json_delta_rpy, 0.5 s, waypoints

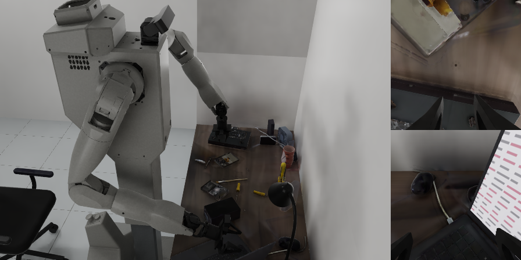R 452 -246 115, 94 -1 -35, -1 -100 0, 89. L 360 501 76, 7 0 -100, -100 0 -7, 32. Base. Camera 376 -1240 1334, -8 82 -56, 100 10 0

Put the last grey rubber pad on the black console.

{"right": {"position": {"x": 0.0, "y": -0.1, "z": 0.0}}, "left": {"position": {"x": 13.9, "y": -127.5, "z": -19.6}, "rotation": {"roll": -0.9, "pitch": 3.7, "yaw": -7.8}, "grip": 0.36}}
